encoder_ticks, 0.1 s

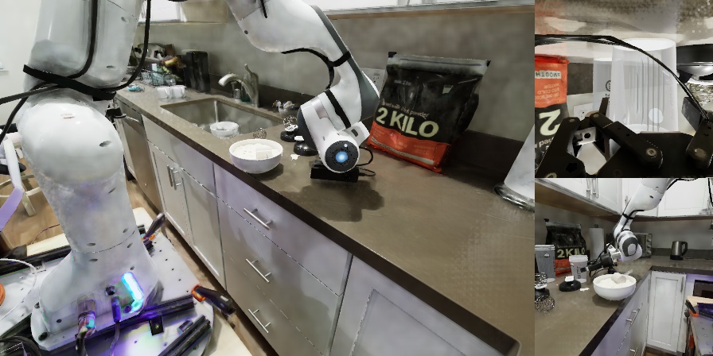R joints 3 26 -18 -123 118 115 -146, 684 2 70, 75 62 -25, -64 77 0, 88. Camera -10 -486 380, 56 66 -49, 76 -64 1
2078,2344,1846,646,3392,3353,384,88

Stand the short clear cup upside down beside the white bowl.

2089,2354,1848,661,3400,3376,387,88
